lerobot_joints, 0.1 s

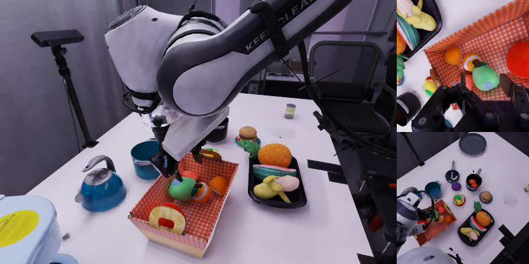R joints 20 44 -9 -82 -7 114 46, 659 102 145, -17 -26 -95, 46 83 -30, 61. Camera 505 507 494, 26 -83 -50, -95 -30 -1
{"j1.pos": 19.7, "j2.pos": 43.9, "j3.pos": -8.9, "j4.pos": -82.0, "j5.pos": -7.0, "j6.pos": 113.5, "j7.pos": 45.6, "grip.pos": 69}

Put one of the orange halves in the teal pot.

{"j1.pos": 21.0, "j2.pos": 45.4, "j3.pos": -9.7, "j4.pos": -79.7, "j5.pos": -8.2, "j6.pos": 111.1, "j7.pos": 47.9, "grip.pos": 68}
